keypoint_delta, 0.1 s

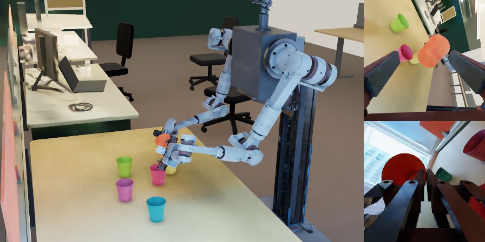R -94 763 1757, -12 2 -99, -44 89 7, 4. L -75 729 1630, -26 32 91, 38 -83 40, 78. Camera 954, 0 34 94, 100 0 0

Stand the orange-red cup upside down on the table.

R485524533470464509479458503 L470526541525446494502448536
